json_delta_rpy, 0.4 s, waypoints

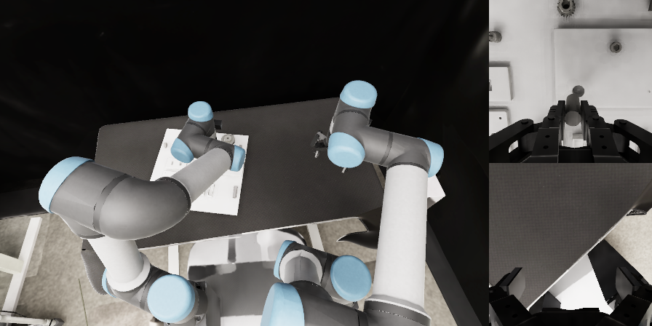R 323 -254 306, -2 0 -100, -68 -73 1, 85. L 510 135 93, 0 0 -100, -23 -97 0, 15. Camera -118 43 1085, 51 -3 -86, -10 -99 -2

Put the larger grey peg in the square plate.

{"left": {"position": {"x": -38.6, "y": 116.1, "z": -14.6}, "rotation": {"roll": 1.4, "pitch": 4.4, "yaw": 0.0}, "grip": 0.00}}
